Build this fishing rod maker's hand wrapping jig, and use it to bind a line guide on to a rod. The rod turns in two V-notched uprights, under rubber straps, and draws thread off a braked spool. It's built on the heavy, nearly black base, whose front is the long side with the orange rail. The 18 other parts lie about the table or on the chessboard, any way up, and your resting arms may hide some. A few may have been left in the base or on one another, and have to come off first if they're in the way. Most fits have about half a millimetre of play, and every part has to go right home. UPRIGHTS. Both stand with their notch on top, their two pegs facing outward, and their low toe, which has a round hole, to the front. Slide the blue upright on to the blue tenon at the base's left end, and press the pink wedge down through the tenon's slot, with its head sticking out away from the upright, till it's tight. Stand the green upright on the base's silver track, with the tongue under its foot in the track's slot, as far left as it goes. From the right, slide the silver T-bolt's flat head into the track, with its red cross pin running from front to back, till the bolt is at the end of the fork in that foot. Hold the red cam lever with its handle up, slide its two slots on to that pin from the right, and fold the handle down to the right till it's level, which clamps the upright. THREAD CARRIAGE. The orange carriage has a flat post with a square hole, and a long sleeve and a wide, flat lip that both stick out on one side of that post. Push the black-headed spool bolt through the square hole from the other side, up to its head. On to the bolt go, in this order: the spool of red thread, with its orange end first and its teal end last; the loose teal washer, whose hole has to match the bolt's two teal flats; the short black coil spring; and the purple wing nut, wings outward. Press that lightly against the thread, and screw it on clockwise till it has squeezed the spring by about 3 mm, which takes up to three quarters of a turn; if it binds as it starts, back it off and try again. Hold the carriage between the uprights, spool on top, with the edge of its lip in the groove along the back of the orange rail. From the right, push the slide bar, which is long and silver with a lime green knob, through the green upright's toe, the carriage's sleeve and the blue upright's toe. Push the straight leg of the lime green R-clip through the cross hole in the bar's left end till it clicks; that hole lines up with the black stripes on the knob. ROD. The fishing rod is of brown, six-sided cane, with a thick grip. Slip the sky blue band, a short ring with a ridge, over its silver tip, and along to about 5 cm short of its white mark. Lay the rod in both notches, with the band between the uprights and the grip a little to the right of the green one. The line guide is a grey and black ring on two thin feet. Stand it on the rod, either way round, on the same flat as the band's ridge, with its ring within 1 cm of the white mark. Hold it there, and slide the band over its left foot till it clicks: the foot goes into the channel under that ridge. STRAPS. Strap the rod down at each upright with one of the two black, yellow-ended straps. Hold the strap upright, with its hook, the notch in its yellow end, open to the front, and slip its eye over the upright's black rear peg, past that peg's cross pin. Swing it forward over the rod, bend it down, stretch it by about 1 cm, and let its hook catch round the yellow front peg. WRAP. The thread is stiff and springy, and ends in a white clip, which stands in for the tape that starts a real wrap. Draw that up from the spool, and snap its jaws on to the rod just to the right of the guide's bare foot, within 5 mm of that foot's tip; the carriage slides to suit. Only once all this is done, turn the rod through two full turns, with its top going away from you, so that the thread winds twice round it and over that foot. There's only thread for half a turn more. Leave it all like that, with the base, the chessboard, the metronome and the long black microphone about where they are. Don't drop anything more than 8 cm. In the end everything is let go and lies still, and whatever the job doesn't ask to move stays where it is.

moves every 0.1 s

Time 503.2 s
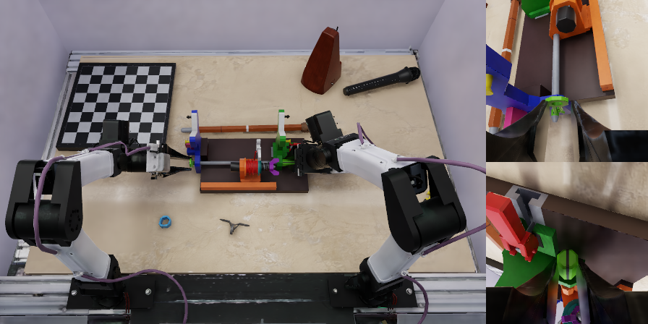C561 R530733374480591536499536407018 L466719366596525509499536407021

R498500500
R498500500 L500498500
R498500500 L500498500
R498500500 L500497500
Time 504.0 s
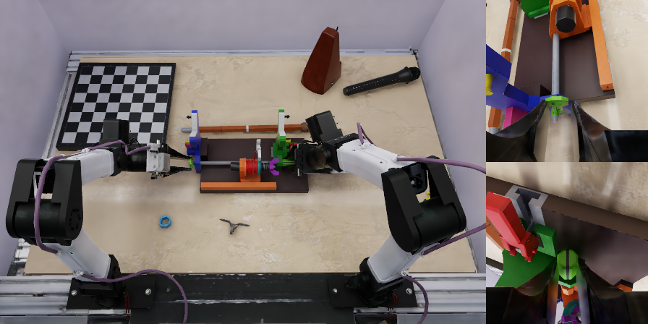C561 R530733374480591536499536407018 L466719366596525508499536407021

R498500500 L499500501
R498500500 L499503502
R498500500 L499505503
R498500500 L499507503
R498500500 L499505502
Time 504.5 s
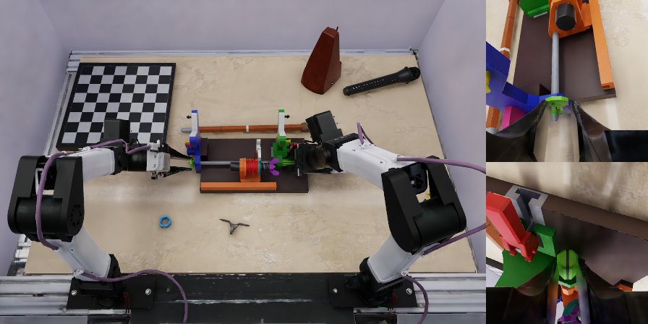C561 R530733374480591536499536407018 L466721367597525507498535406021

R498500500 L499503501
R498500500 L499502501
R498500500 L499502501
R498500500 L499502501
R498499500 L499502501
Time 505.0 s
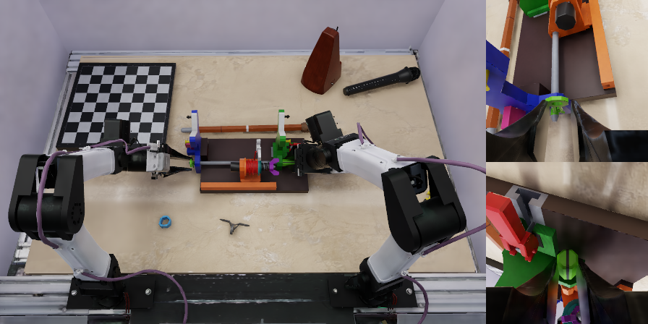C561 R530733374480591536499536407018 L466721367597524507498535406021

R498500500
R498500500
R498499500
R498500500
R498500500
R498500500
R498500500
R498500500 L500505501
R498500500 L500507502
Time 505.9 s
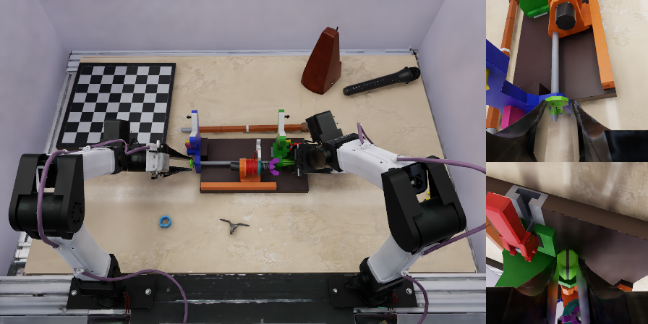C561 R530733374480591536499536407018 L466721367597524507498535406021

R498500500 L501510502
R498500500 L501510503
R498500500 L501507501
R498500500 L500503500
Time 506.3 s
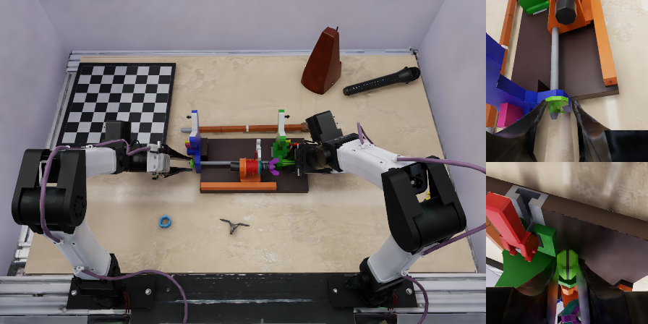C561 R530733374480591536499536407018 L466723368597523507498535406021

R498500500 L500503500
R498499500 L499503501
R498499500 L500503500
R498500500 L499503500
R498500500 L500503500
R498499500 L499503500
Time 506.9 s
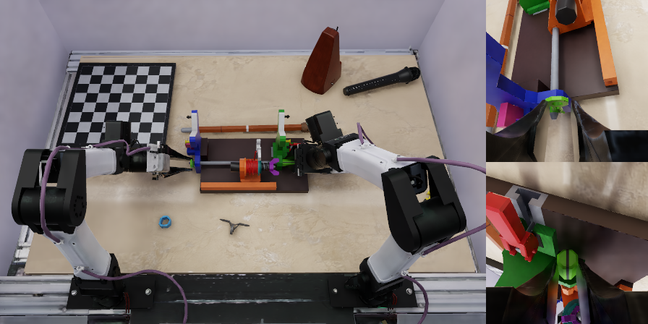C561 R530733374480591536499536407018 L466723368597523507499535406021

R498500500 L499503500
L500503500
R498500500 L499503500
R498499500 L499503501
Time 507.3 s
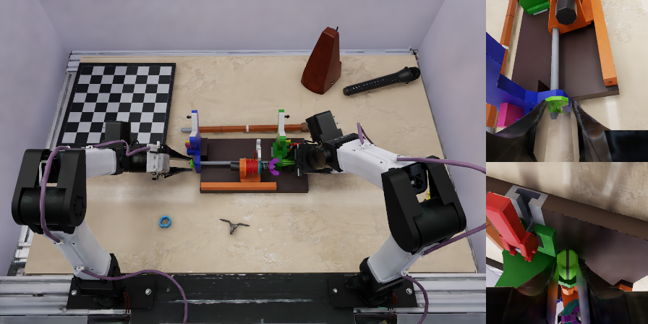C561 R530733374480591536499536407018 L466723368597523507499535406021

R498500500 L500503500
R499500500 L499501501
R500500500500500500490 L499500501500499500490
R500500500500500500518 L499500500500499500524
R500500500500500500518 L499500500500499500524
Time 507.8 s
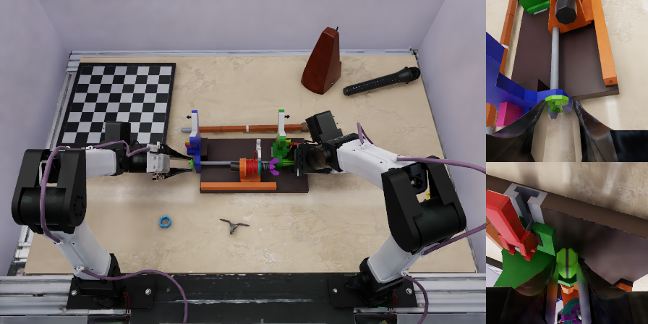C561 R529732373478591534499535406026 L466724368597523508499535406033

R501500500500500500516 L499499501500500500520
R507501507503502497500 L500496501
R507500507503502497500 L501495500
R507500507503502497500 L501495501
R506500507503502497500 L501495501
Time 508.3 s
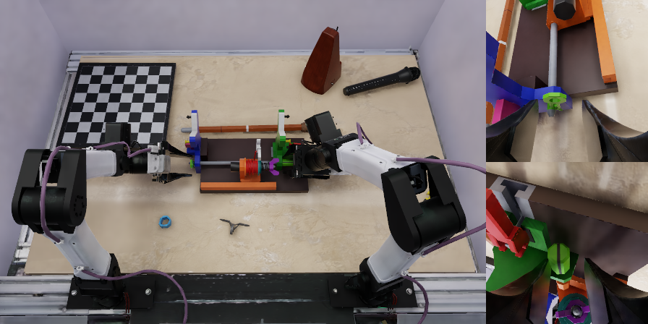C561 R528732372476592532499533406035 L466725367597524508499534406044

R508495505503502497500 L496491501
R510490503503502497500 L492487501
R511482500503502497500 L486481500
R513474496503502497500 L481478498
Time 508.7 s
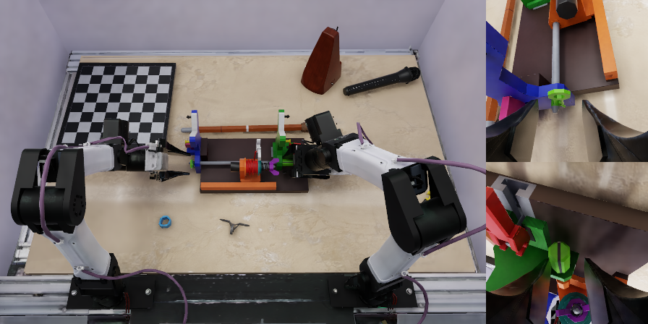C561 R528731372476591533499534406035 L464723369596525508499535406044

R514468494503502497500 L479476495
R516469491502502497500 L481477492500501497500
R528478488501497492500 L482477489496494498500
R537484486501491489500 L481479488492487498500
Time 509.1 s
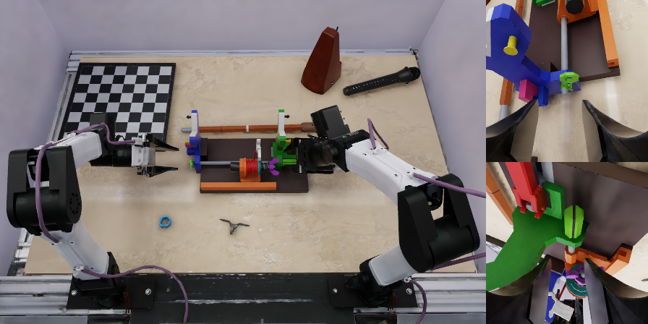C561 R528722371473589537500538408035 L458718369596526509499536407044

R537485487504484487500 L480477488490481499500
R535487485505480485500 L477475492490477501500
R524493482504480485500 L475478498489475502500
R516498481503483485500 L473484499487474502500
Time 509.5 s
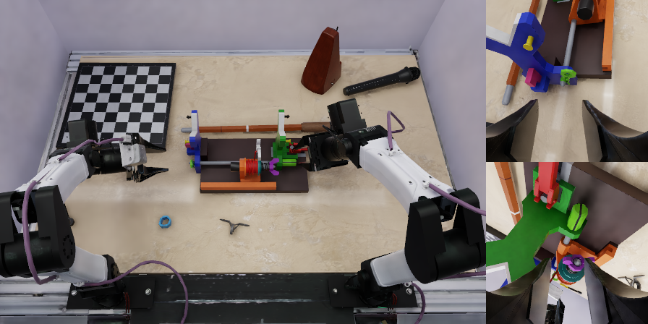C561 R534716369472588539520545413035 L452709365592528527519527406044

R513501483502486486500 L472488498485473502500
R512501484502488487500 L471489496484472503500
R507500483504485486500 L471488495485472503500
R502499481506482485500 L470489494485472503500
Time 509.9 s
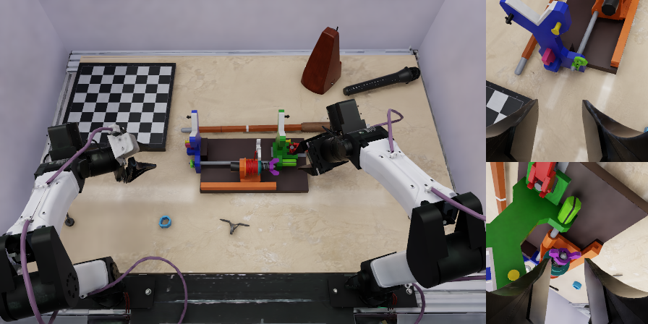C561 R533715366471588538537547420035 L445703364583534545541519411044

R496499479508479484500 L470492491483471502500
R493501479509478483500 L470494490482471502500
R491504479509479482524 L469493490482471502500
R490506481509479481524 L468489491484471502500
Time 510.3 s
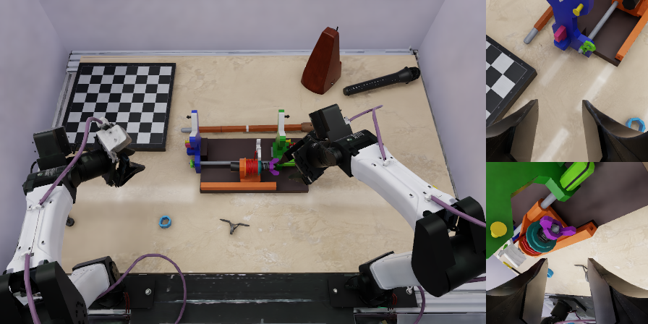C561 R526714360468587538557550435041 L439701361571542556559509420044

R487506482510480481518 L467484493486471503500
R486505485511481482500 L467482494487471503500
R483504487512481482500 L467482493487471504500
R481505489513482482500 L467482493487470504500
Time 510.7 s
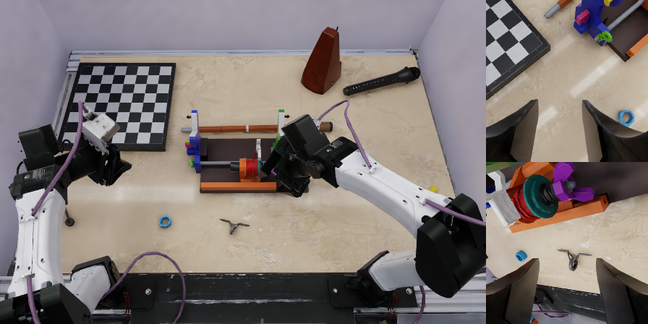C561 R514714350465586536578548460059 L431695359553553566578500438044

R478506491513482482500 L467483492487470504500
R477507492513483482500 L466483492488470504500
R490506499511489485500 L473487494492477503500
R490505501512490486500 L473487494492477503500
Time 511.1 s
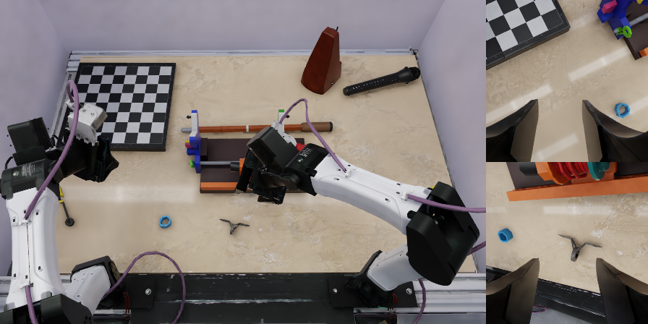C561 R502714344464586535589544484059 L424691357536563569590497456044

R488505500512489486500 L472486493492476504500
R490505502511492487500 L475484496494479504500
R484506498511489486500 L473483496494478504500
R484506499512489486500 L473486495493477504500
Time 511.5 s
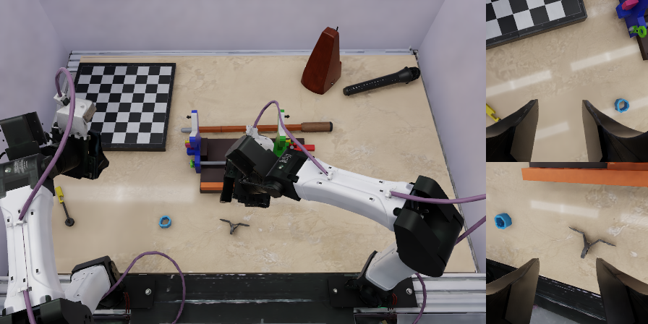C561 R494715340463586535592540499059 L420688356524568569595496470044

R488505503512491487500 L475488496494480504500
R485506500512489486500 L473485496494479504500
R484507499512488485500 L473484495493478504500
R488506503512490486500 L474485496494479504500
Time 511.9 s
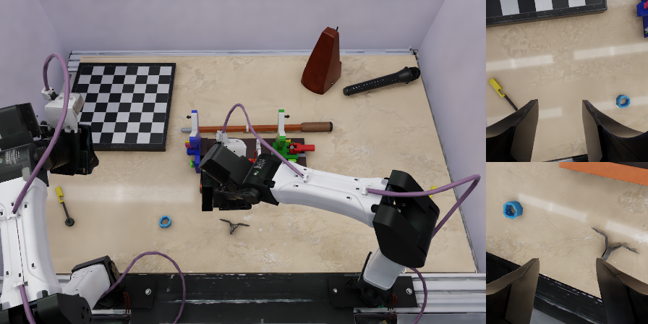C561 R484715337461585535592535517059 L415685354512575565599496486044

R485508500512489486500 L480489497497484504500
R486510500513488485500 L486493498499489503500
R489509504512490485500 L489494500501492503500
R485511503513488485500 L490493503503494503500
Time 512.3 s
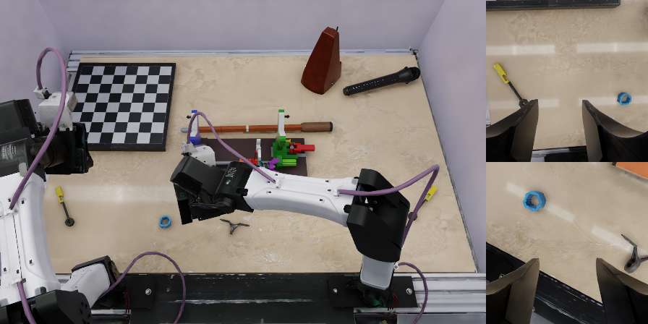C561 R471716332459585533588528537059 L412684353505579561600497496044

R486512503513487484500 L491492504504495503500
R491511507513490485500 L491491505504496503500
R489514506513489485500 L492491505504496503500
R492515508512490486500 L494492505504497502500
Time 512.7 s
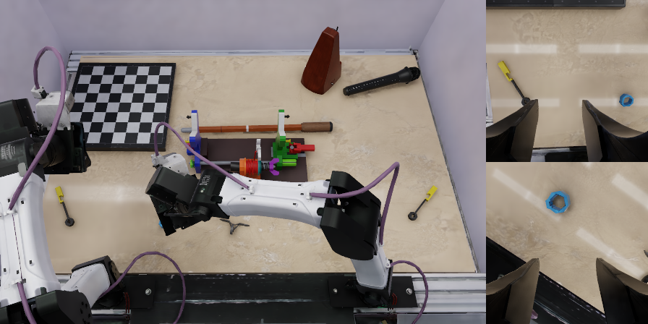C561 R461718329458585532582521553059 L411684353502579562600499499044

R491514510512491486500 L496494505503498502500
R497513511511493487500 L498496503
R501512512511496488500 L499497502
R505511513510498489500 L500498501
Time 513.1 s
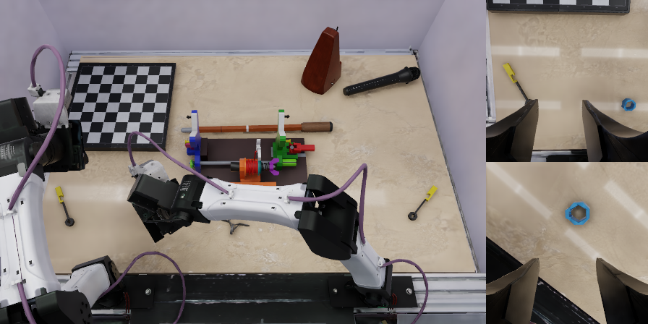C561 R454721328458585531576515563059 L410683354500577563600500501044

R506510515510499490500
R506509515509500490500
R508509514509500490500
R508509514508501491500
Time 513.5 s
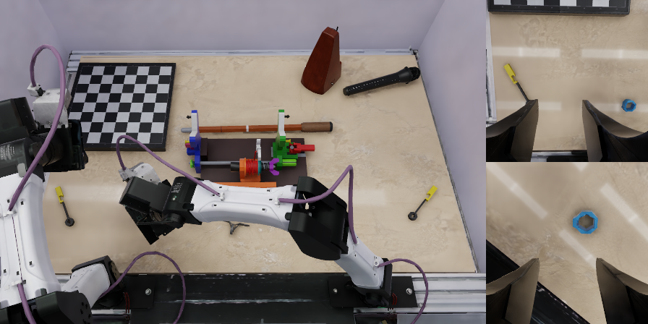C561 R451722328458585531574512566059 L410682354499577564600500501044

R509509513508501491500
R509509514508501491500
R510508514508502491500
R513507514508503491500
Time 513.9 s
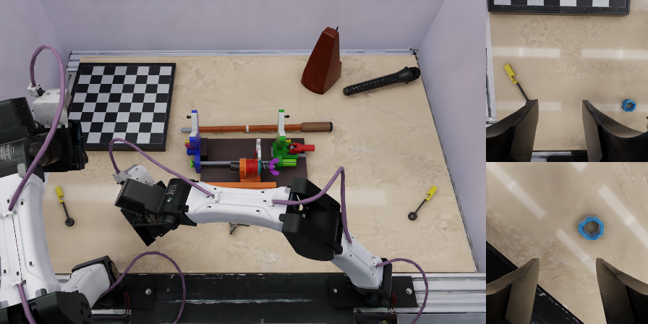C561 R448723327458585531572511569059 L410682354499577564600500501044

R515506514507504492500
R516505515507504492500
R516505516507505492500
R516505516507505492500
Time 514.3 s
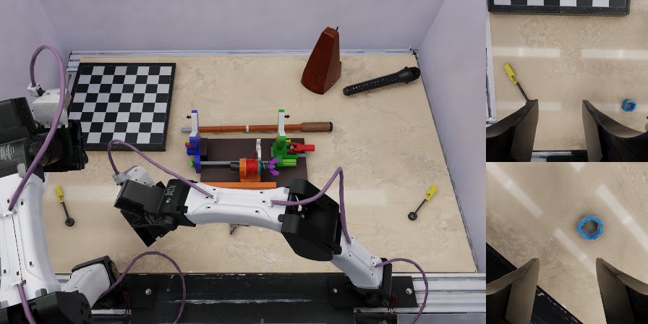C561 R448723327459585531571509570059 L410682354499577564600500501044

R514504514506505493500
R512503512505504495500
R508501509504503497500
R504500506503502499500
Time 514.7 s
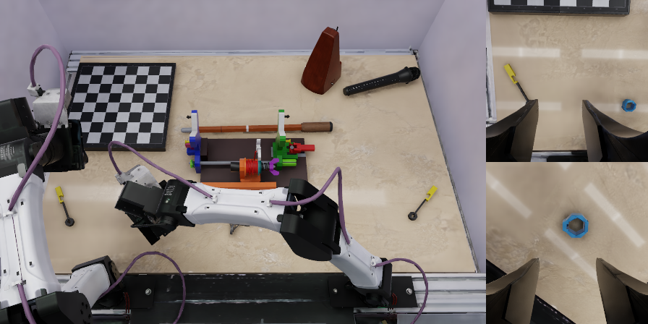C561 R451724330464586536573502568059 L410682354499577564600500501044

R502500504
hold
hold
hold
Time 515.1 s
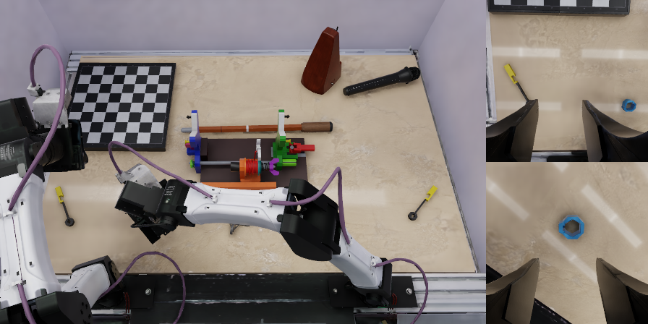C561 R452724331465586538574500567059 L410682354499577564600500501044

hold
R498510505
R497519509499501501500
R497520509
R497526509499502500500
R496527506
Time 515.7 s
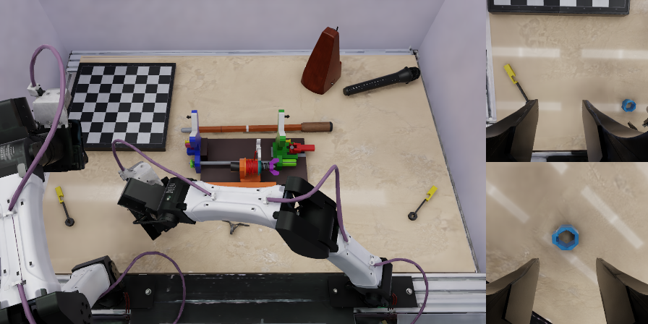C561 R452727334465585539575501566059 L410682354499577564600500501044

R494525504
R495522504499501501500
R497517504
R497515503
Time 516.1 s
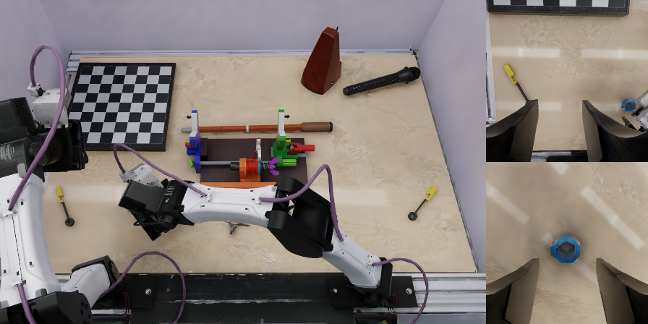C561 R450732335465585539576501565059 L410682354500577564600500501044

R497515502
R497516501
R497519501
R498518501
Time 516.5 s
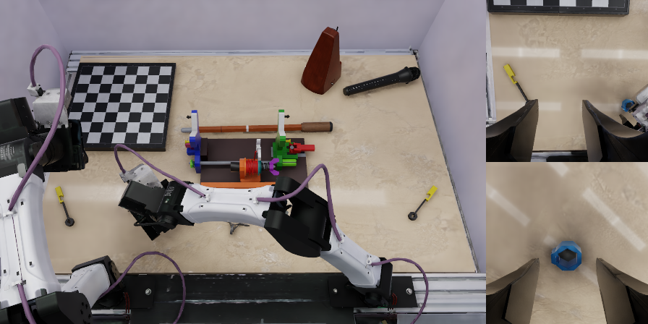C561 R449734336465585540576501565059 L410682354500577564600500501044

R499515501
R500511500
R500508500
R500508499
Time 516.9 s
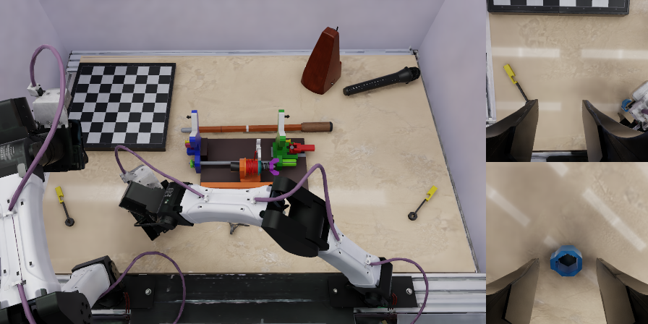C561 R449736336465585540576501565059 L410682354500577564600500501044

R501507499
R500506499
R500504498
R499501498
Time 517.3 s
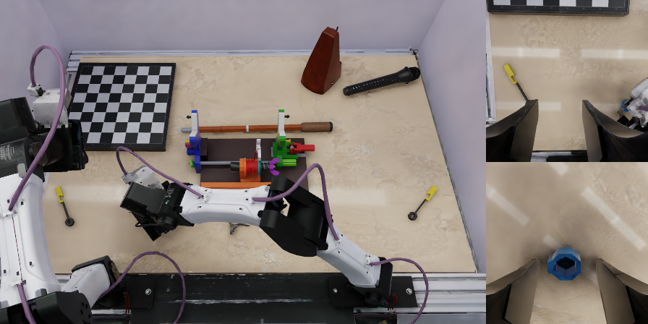C561 R449738336465585539576501565059 L410682354500577564600500501044

hold
hold
R500500498499499500460
R499500498499499500460
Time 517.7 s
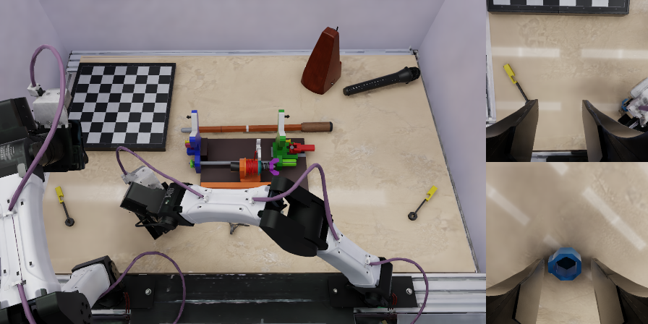C561 R449738336465585539576501565049 L410682354500577564600500501044

R500500498499500500471
R501500500500500500490
R501500499500500500490
R501500500500500500490
R500492500
R500485500
R501477500
R501470500
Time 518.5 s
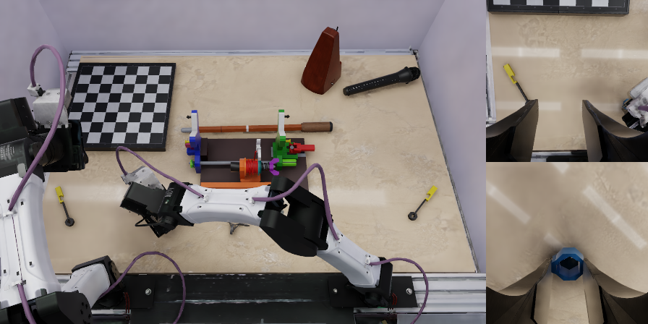C561 R449738336465586538576502565030 L410682354500577564600500501044

R499471500
R496471502
R495474503501500503490
R496476503501500503490
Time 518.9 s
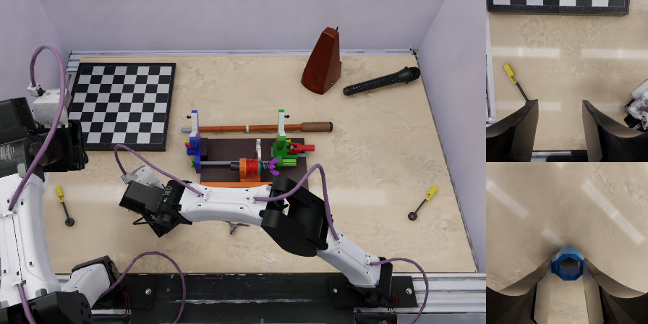C561 R451736335468587537575500566030 L410682354500577564600500501044

R494476503502501504490
R494477504502501504490
R494478504502501504490
R496482504502501503490
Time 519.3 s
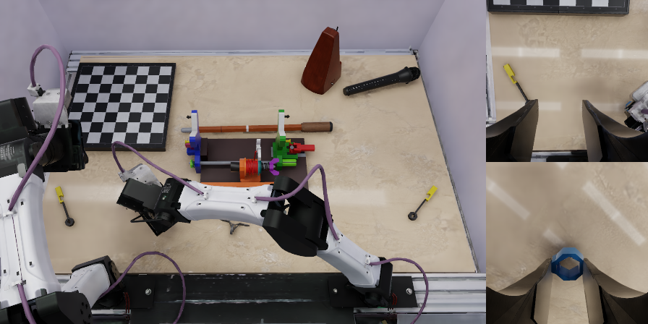C561 R450734335467587537575501566030 L410682354500577564600500501044

R498486503502501502490
R500490502
R500492502
R500495502
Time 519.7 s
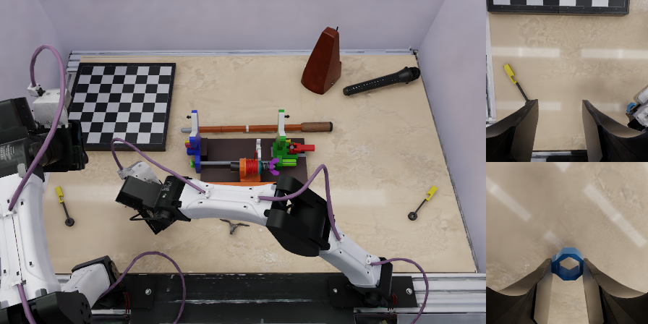C561 R449731335465586537575502566030 L410682354500577564600500501044

R500498502
hold
hold
hold
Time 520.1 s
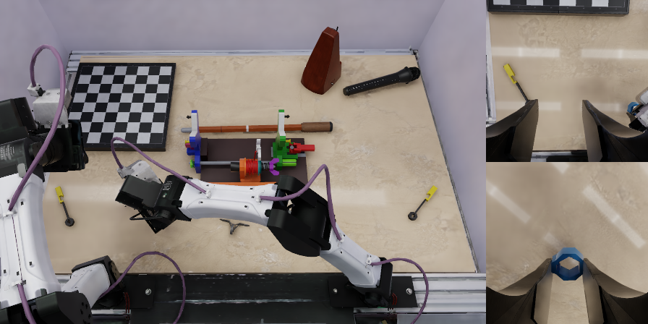C561 R449730336465586538576501565030 L410682354500577564600500501044

hold
hold
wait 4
R502490502500499506490 L511498501506506500514
R504479504501497511490 L522496501512512501514
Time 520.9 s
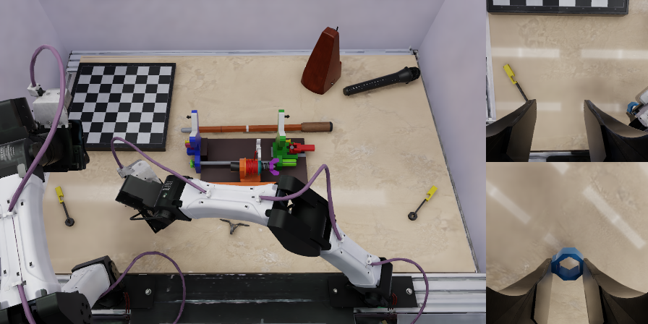C561 R450729336465585539576502565030 L410682354500576565600500499052

R510467508501496516490 L529495501517516502510
R512457512501495520490 L532497502518517502500
R507461511501494519490 L525499506515515501500
R507466511501493519490 L522500509514513501500
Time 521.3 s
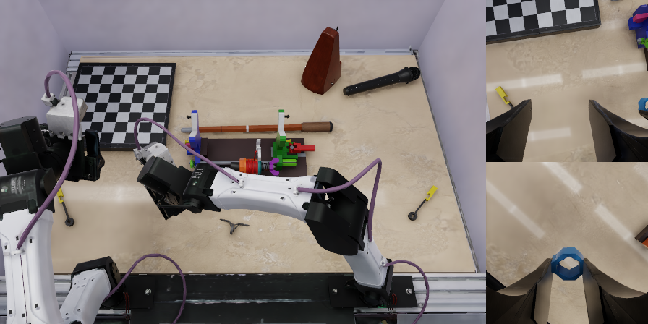C561 R455715341450577541575513565030 L419679352510564577599504484057

R508472509501491518490 L522501510514513501500
R510479507500491516490 L523501508514513501500
R512475509500491516490 L524500507514513501500
R510468510501490518490 L524497507516513501500
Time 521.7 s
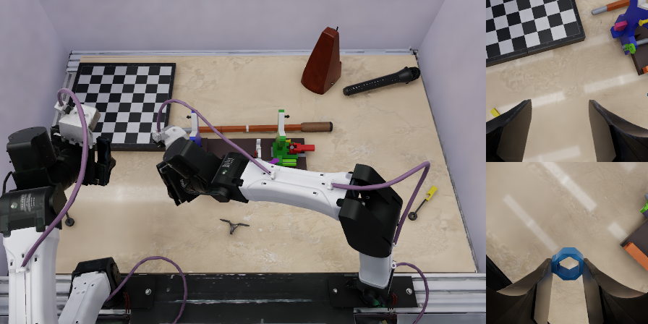C561 R460706345438568540570524568030 L426679352519554582596507473057

R510470508501490518490 L523498508515513501500
R511469507501490518490 L523499508515513501500
R511469507502489519490 L524497508516513501500
R509473506501489517490 L523498508515513501500
